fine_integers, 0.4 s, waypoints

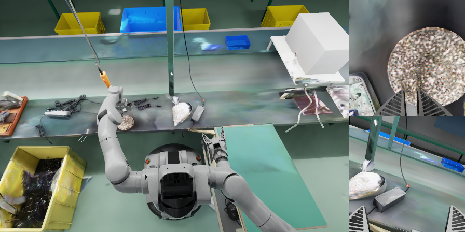R 363 -261 189, 93 -1 -36, 11 -94 31, 119. L 622 403 0, 2 15 -99, -100 8 -1, 18. Camera -179 12 1275, 53 -2 -85, -5 -100 0
36296,-26077,18851,24108,4056,16430,11917,62189,40300,45,-20425,22210,1441,1792

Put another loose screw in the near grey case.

36296,-26077,18851,24108,4056,16430,11917,62434,40113,-593,-20493,22092,1338,1388
